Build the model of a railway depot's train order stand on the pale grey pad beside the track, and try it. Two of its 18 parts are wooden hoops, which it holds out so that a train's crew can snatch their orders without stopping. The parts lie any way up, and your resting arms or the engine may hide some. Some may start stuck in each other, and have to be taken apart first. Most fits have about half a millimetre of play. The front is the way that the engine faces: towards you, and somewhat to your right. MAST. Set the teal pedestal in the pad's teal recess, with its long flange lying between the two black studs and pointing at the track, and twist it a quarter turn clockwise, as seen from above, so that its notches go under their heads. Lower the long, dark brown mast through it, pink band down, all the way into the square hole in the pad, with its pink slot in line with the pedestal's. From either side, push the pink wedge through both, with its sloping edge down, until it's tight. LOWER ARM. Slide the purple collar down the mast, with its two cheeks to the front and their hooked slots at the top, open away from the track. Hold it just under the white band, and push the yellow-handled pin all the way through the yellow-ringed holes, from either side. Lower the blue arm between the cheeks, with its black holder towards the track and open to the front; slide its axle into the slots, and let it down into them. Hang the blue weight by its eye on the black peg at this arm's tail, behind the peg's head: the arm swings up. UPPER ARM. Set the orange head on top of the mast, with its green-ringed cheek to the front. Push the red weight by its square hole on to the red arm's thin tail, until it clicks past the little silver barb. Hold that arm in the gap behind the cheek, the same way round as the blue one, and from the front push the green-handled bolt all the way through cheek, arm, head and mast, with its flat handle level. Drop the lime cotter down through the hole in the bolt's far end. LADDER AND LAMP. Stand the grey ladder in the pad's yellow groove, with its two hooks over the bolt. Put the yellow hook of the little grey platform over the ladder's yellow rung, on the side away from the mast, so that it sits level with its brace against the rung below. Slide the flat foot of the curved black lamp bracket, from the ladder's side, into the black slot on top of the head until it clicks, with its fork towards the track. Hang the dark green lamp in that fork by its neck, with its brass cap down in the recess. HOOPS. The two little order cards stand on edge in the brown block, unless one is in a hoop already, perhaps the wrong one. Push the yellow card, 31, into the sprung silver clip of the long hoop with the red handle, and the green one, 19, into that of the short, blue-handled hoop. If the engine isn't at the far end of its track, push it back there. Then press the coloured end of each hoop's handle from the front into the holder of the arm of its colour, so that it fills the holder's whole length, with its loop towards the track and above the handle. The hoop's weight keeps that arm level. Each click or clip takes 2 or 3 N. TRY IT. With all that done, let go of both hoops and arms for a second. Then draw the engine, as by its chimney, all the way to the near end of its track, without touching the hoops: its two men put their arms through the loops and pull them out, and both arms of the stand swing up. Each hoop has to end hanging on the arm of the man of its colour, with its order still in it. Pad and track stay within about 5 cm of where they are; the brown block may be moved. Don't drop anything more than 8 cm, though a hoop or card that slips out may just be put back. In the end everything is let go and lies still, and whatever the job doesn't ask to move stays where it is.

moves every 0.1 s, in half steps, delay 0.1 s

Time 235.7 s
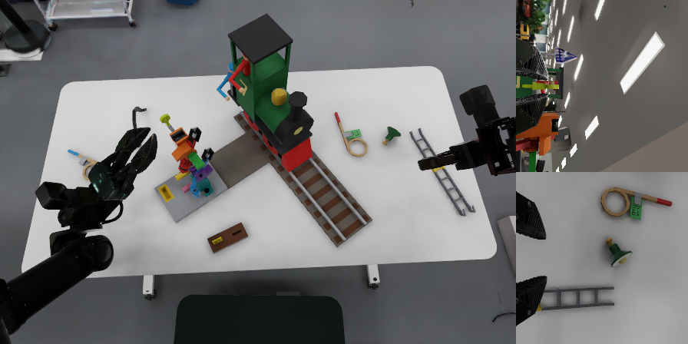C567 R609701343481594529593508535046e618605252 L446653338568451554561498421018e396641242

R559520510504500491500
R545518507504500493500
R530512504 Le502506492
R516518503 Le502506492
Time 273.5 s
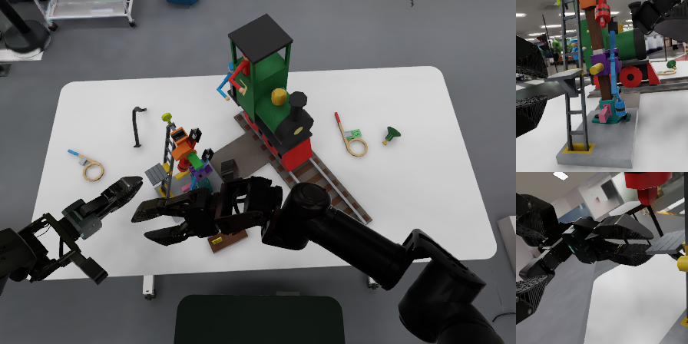C567 R438671292406531487533582454044e571649257 L430687326563529572467594491022e370606222

L483484543495508536500
L479488545494508538500
L481492545494508538500
L482494547497508536500
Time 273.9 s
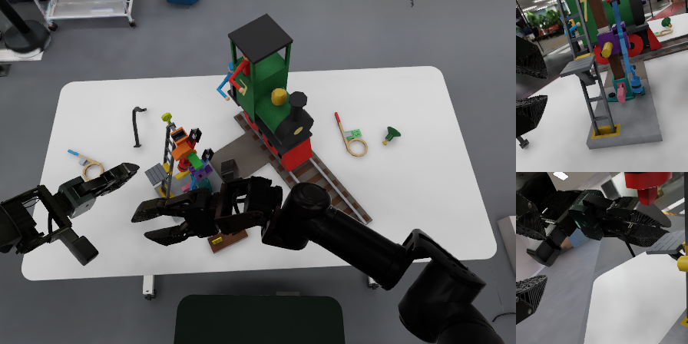C567 R438671292406531487533582454044e571649257 L427687333556550565442581488022e370603224

L484496546495508536500
L482502545495506536500
L484502548495508536500
L485510544495508536500
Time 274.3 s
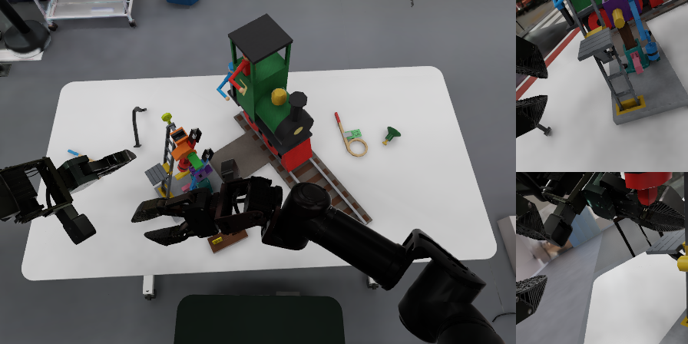C567 R438671292406531487533582454044e571649257 L422689341544568559422561488022e372605231

L484508548495508536500
L487516544493508535500
L486516548495508536500
L486520546495508536500
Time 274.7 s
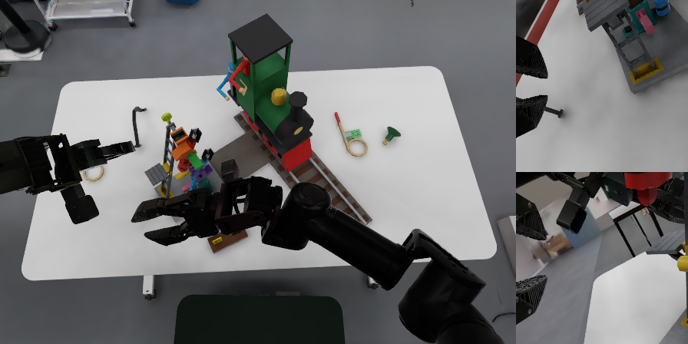C567 R438671292406531487533582454044e571649257 L418693349527581553408537490022e376609241

L485522542493508535500
L487524542493508535500
L488522540493506533500
L494514529496504522500
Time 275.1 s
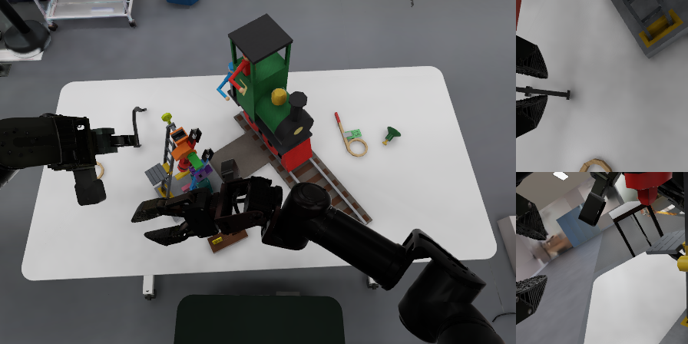C567 R438671292406531487533582454044e571649257 L414699356507588547401512493022e384612254

L498512522498502510500
L495516515499502506500
L500518512499502506500
L500514510
